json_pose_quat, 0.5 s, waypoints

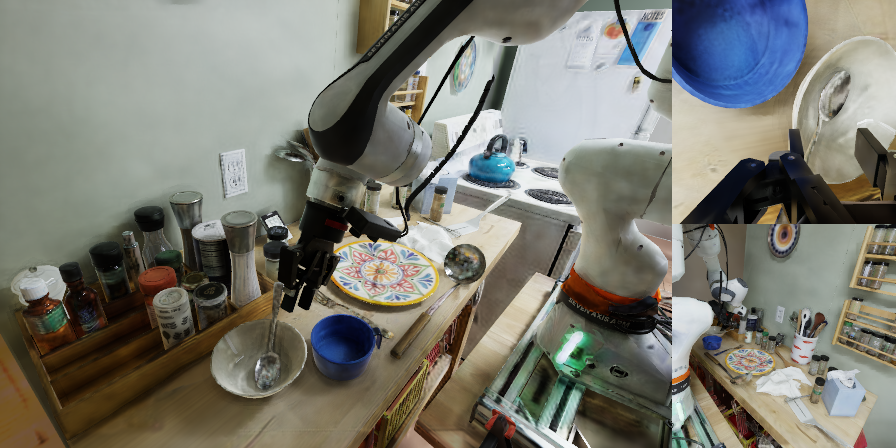R 344 403 103, -9 48 -87, -12 86 49, 41. Camera 19 661 460, 62 -64 -45, -70 -71 5
{"arm": {"position": [0.344, 0.403, 0.103], "rotation": [0.029, 0.072, -0.965, -0.251], "gripper": 0.041}}

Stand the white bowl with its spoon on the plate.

{"arm": {"position": [0.345, 0.416, 0.043], "rotation": [0.019, 0.069, -0.959, -0.276]}}
